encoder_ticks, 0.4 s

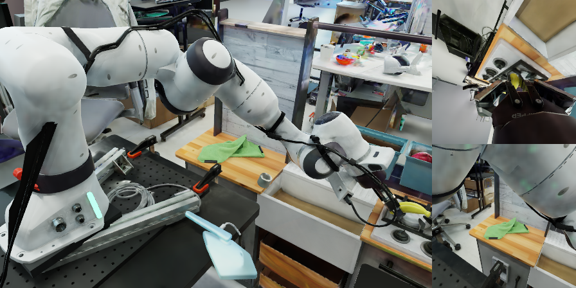R joints -7 96 -47 -61 48 172 11, 632 -544 68, 24 -62 -75, 80 56 -20, 23. Camera -227 -594 722, 66 54 -53, 63 -77 0
1968,3143,1515,1356,2590,4001,2173,23

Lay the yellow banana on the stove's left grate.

1919,3191,1514,1462,2460,3986,2292,0
